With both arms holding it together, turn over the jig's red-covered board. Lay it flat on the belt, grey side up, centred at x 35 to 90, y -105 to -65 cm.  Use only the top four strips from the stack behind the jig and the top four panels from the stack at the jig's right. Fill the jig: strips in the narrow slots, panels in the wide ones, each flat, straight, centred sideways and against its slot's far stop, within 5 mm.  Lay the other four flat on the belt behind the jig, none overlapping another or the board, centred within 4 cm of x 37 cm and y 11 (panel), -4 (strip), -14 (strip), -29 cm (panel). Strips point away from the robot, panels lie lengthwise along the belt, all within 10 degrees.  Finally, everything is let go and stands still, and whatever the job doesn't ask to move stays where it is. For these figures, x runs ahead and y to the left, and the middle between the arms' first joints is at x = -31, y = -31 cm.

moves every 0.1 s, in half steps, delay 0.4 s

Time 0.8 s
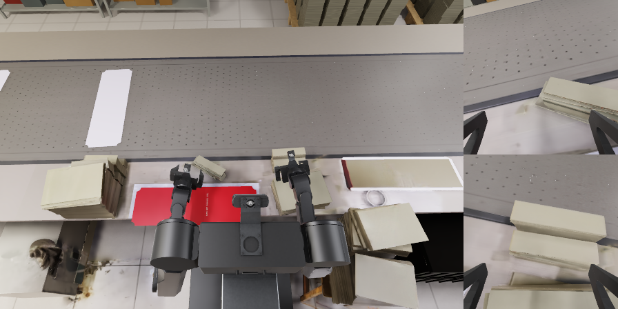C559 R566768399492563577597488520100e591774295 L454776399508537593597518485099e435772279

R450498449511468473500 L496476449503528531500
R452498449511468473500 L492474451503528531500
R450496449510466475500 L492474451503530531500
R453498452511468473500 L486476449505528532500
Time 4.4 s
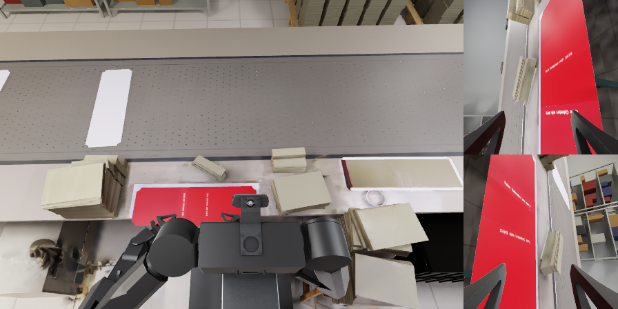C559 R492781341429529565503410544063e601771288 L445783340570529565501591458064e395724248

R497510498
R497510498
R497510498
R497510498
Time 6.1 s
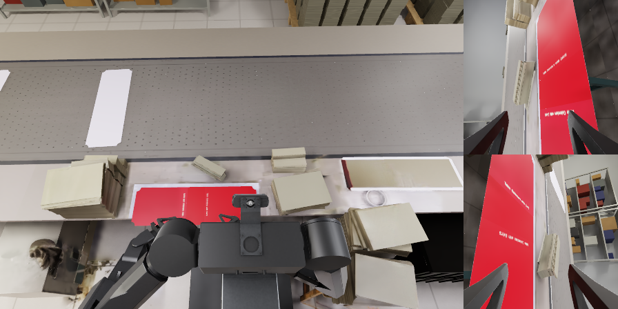C559 R490783341429525566502407538059e599771289 L445785339571529564498592461058e395724248

R492600497520498492500 L496586509523492498500
R503578514513500492500 L498568521514492497500
R504562522507502493500 L499552531507492497500
R503528536 L501522542504494498500
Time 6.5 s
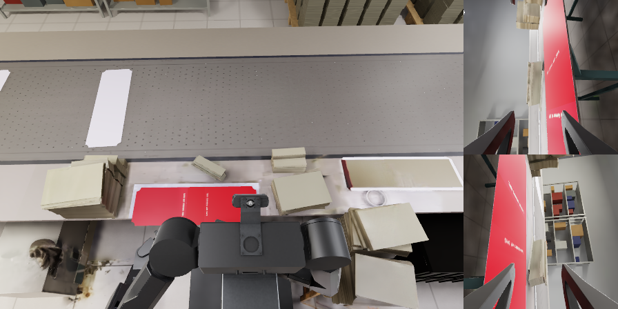C559 R485794340428504569504401510045e593774291 L446797338571508570499599490045e409742248

R503514543 L501506552502496497500
R504502541 L507496543
R507502536 L506496538
R506502523497502501460 L503498524502498497460
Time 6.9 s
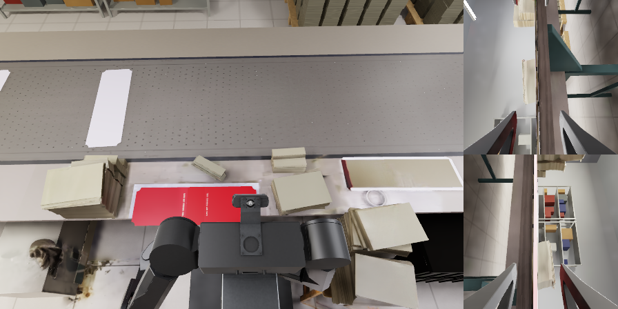C559 R484806342428499569502400500042e588775295 L445808340570502571498600499042e416754255

R507502512497502501460 L504498515502498497460
R506500509499504502473 L505498511502496497473
R507500507499504502494 L505500511499496497494
R506502506 L504504508
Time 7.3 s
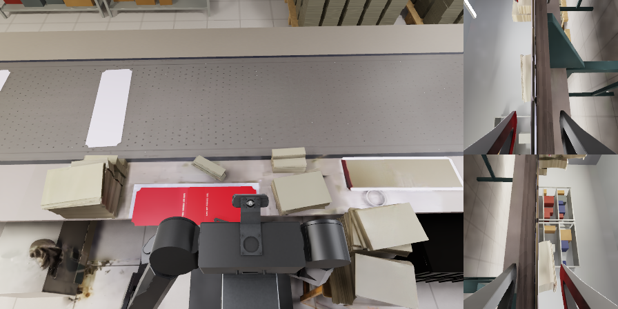C559 R484807348427499568501400499035e586775298 L445808346570501572499600500035e416756259

R506502506 L503504507
R506498506 L503500507
R504496505 L503496507497500498499
R504478505494504501499 L504482508495500497499
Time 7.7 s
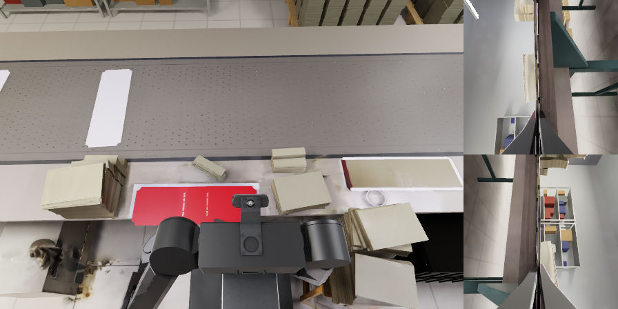C559 R483807348427499568501400499002e586775299 L445807347570500572499600501002e416756259

R504464505490504501499 L502466508492502497499
R504454505493504503499 L502460504496504499499
R504452501497504505499 L504460501498504499499
R507466500 L505472503
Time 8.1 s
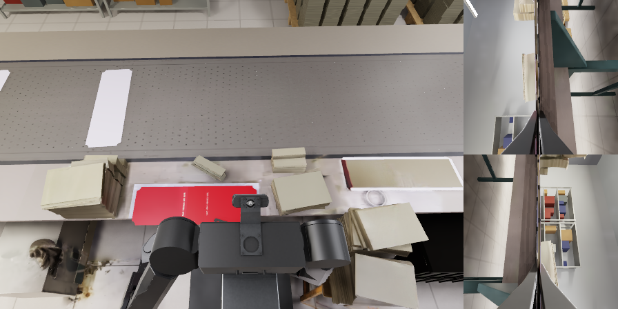C559 R483807349427500568500400500002e586775299 L445807348569501572500600499002e415755259

R507474500 L507480504
R507482500 L505488503
R506484499 L505490503
R506484499 L505490503
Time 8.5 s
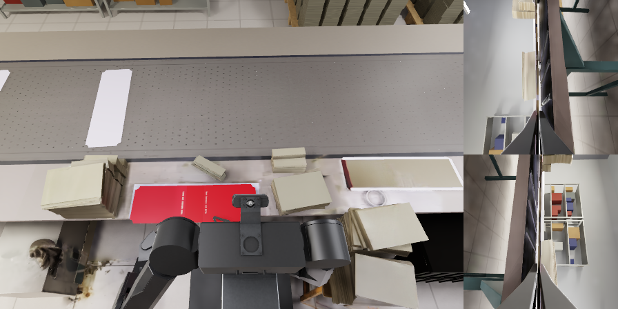C559 R482803350428505570498400506002e587775298 L444803348570505572499600493002e412752257

R506484499 L505490503
R504488501 L503492502
R503494499 L502496501
hold
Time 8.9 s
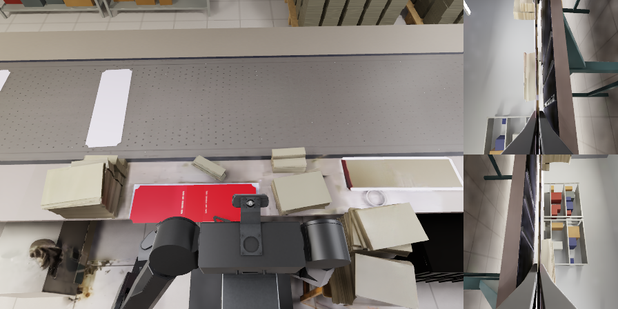C559 R483802350429505570499400506002e588775297 L445802348570505571499600494002e411751257

hold
hold
hold
R503492502496500499499 L503492502494500501499
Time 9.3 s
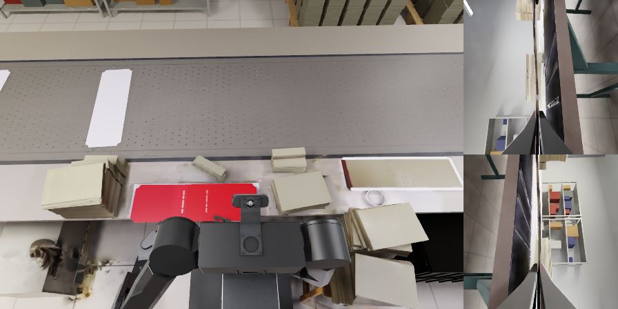C559 R483800350429503570500400505002e589775297 L445801349570504571500600495002e411751257

R507484504488500499499 L506484506488500499499
R513458509478500500499 L513458509480502501499
R517440511470500502499 L515438517472504503499
R519418515469500506499 L520418521470506502499
R520416516469500506499 L522416524472504503499
R521416519469500506499 L520416528472504503499
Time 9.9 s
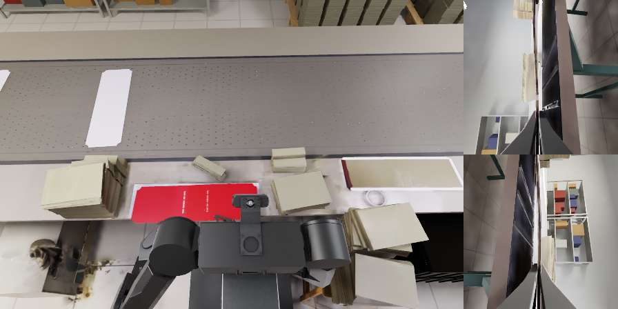C559 R484800350430508571499401510002e590775297 L446801348569507572501599489002e411750255

R518414519469500506499 L518416531472504503499
R516418530471498504499 L515422539473504504499
R515422539472500505499 L514428548473504504499
R513428549473502504499 L513432557473504504499
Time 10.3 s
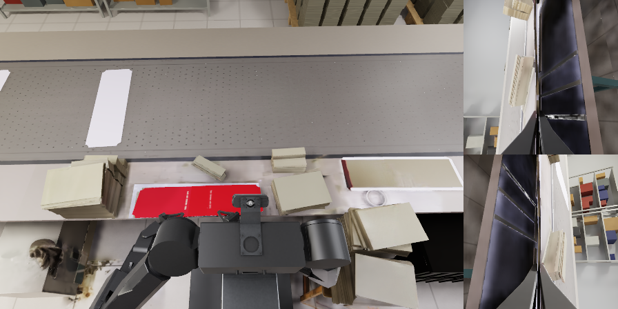C559 R488791352430527566499407537002e595773297 L450792350570526567502593462002e400738255

R509430554471502504499 L506434559474504507499
R509432559471502504499 L504438558474502507499
R510434560471504504499 L506442559474502507499
R509444554470504502499 L504452555472502505499
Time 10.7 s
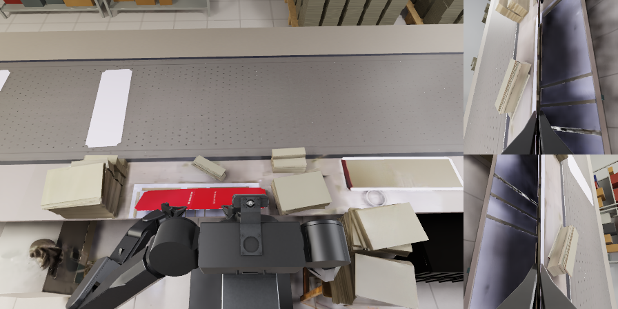C559 R493780355429547553498424565002e597772301 L455780355571544554503575434002e389728265

R506456555467504502499 L501460552469502506499
R498474549464502503499 L493480546467498507499
R497486544463502502499 L491490542465498505499
R494494537461500500499 L490496537463498504499
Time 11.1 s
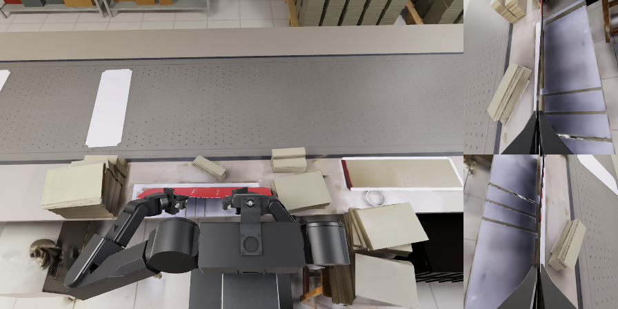C559 R496770361429557541498441581002e591773308 L458770362572555542502559419002e384726279

R494496537462500499499 L489498538462498506499
R495496535462500499499e524458583 L489500538462498506499
R497498534461500498499e535448584 L491502535462498506499
R499506523463494494499 L494510527461498505499
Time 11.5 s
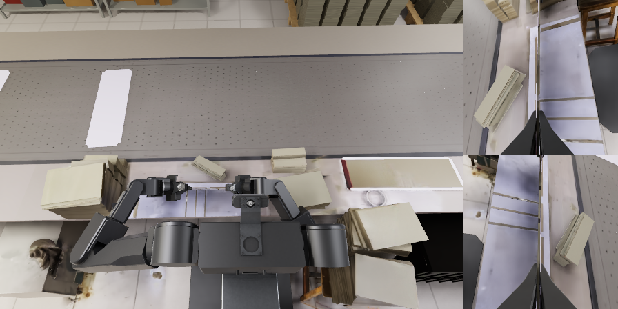C559 R499763368429566524500466594002e587771321 L461763369572565524500534406002e383726298

R498516521463498494499 L490516525461498505499
R496528514461500498499e519464547 L489526519461498505499
R495532511461500498499e526458547 L492534516462498506499
R501536510463498494499 L499536512462498503499
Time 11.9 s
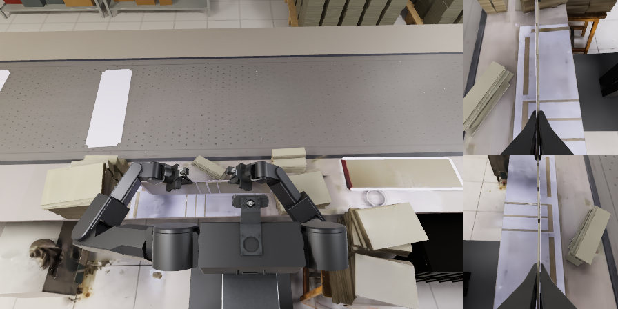C559 R500760374428569505501494600002e591764334 L462760373572569504500507400002e384720314

R501538513461500493499 L499536512462498503499
R499546509460500495499e508470534 L496542507460500502499
R499550509460500495499e510466538 L496546507462500503499
R504562505461500493499 L499560504461498505499
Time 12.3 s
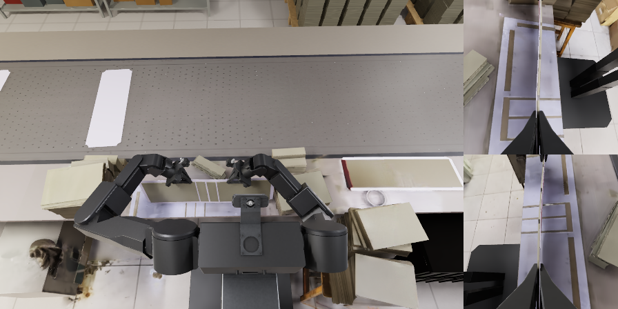C559 R499762374427567485499521598002e595758342 L461763375572568485500479402002e386716325

R505576503461502493499 L503566499461500505499
R502584501458502494499e489486524 L499574502461500505499
R496586502457502495499e480480533 L494584501461500508499
R500584514462498492499 L494586508470500509509
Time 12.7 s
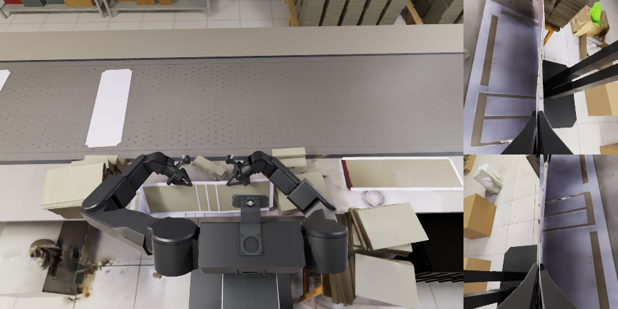C559 R498767373428561468497544590002e596754346 L460769374572562469499455410002e389715333

R502574530465502491499 L499570523483502508500e574518573
R492562538470504494514 L491556535498498506514e561508560
R492552538476504496505e443472549 L486552539509500511500
R493550536492502494500e452466550 L488550535518498509500
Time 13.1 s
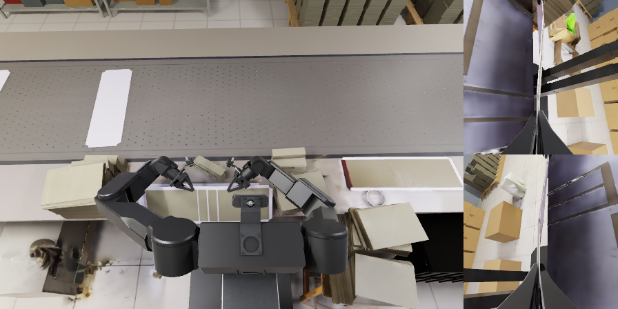C559 R500781372428548450497570572002e594752350 L461782373572549451498431428002e399720345

R505562532506500487500 L492548530523498506496
R502556523511502491518 L499540523527494499509
R497550512514502493518 L500536522532494500510
R498528518517500497518e486480522 L507510529532492492513
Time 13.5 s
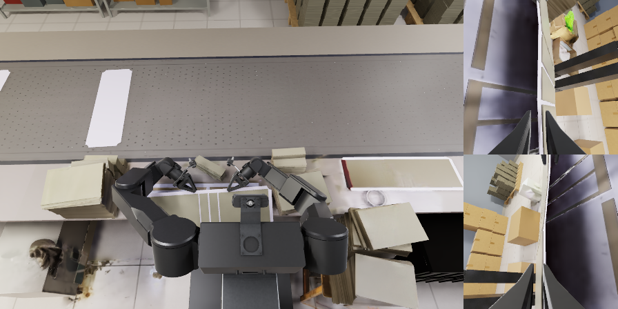C559 R499790377428538442496581558006e586750354 L461792377570551450498431428015e409724353

R498512525517500497508e489474527 L508498534528494495507
R504490534524498492509 L511470541531496494508
R504468534528500495506 L511450541532498492505
R504442522533498501511 L507438526534502496509e471502461
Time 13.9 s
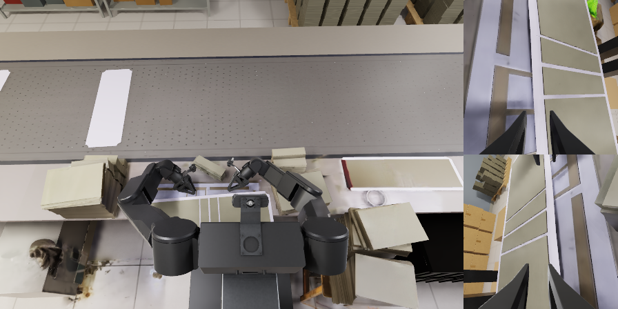C559 R499797381428544446499576565018e582748358 L459801379568561458499444417022e409734347

R506428516538496501509 L502432516536502500507e464496454
R503436509529496503507 L490440508529500503505
R497452505519496503500 L483458508521500505500
R498480503510498499500 L489482505509500504500
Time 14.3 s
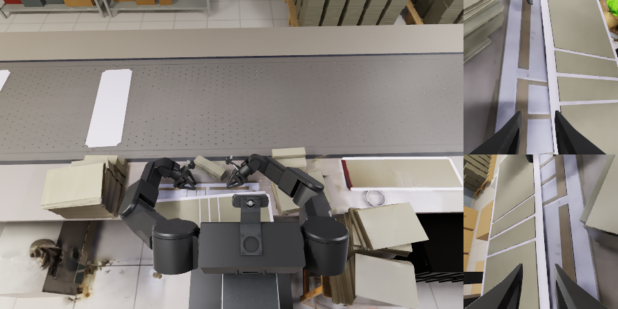C559 R498797385429552454501567574030e583744361 L460798385571565473501461408032e408741338

R504494505 L491496503
R508500510 L488502504
R508502510 L486504503
R507502512 L486502503
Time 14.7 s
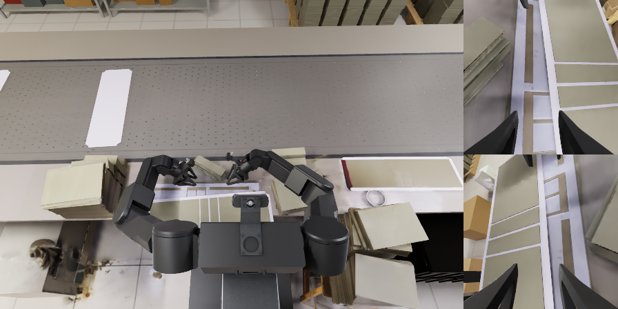C559 R498786386428559463499552585040e592741361 L462787387572568485499479402039e404741332

R507502512 L486502503
R505500511 L489502502
R506504506 L492502502
R505504503 L496500502
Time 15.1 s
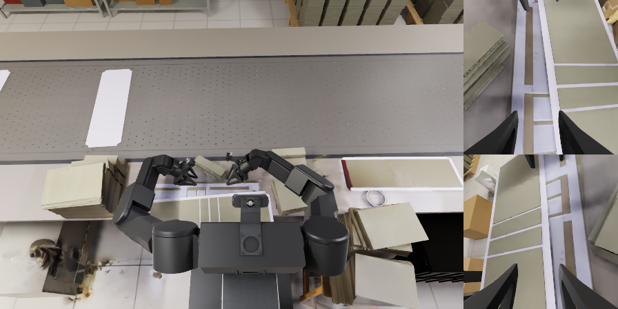C559 R498785385428559463499552586040e592741361 L463787387572568485499479402039e404741331

R503504502
hold
hold
hold
